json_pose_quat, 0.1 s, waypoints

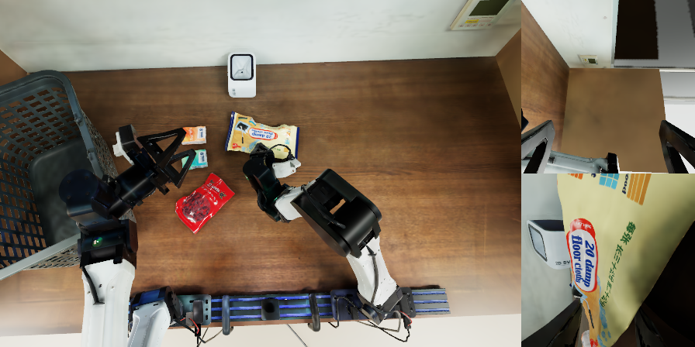R 428 14 27, 89 9 -45, -45 -7 -89, 36. L 296 155 355, 66 -75 -1, 3 0 100, 82. Camera 34 17 895, 35 0 -94, -3 -100 -1
{"right": {"position": [0.428, 0.014, 0.027], "rotation": [0.384, -0.638, 0.565, -0.355], "gripper": 0.036}, "left": {"position": [0.296, 0.155, 0.355], "rotation": [0.660, 0.664, 0.257, 0.239], "gripper": 0.082}}

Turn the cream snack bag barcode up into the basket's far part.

{"right": {"position": [0.433, 0.012, 0.028], "rotation": [0.387, -0.638, 0.566, -0.351], "gripper": 0.000}, "left": {"position": [0.296, 0.155, 0.356], "rotation": [0.663, 0.660, 0.260, 0.238], "gripper": 0.080}}
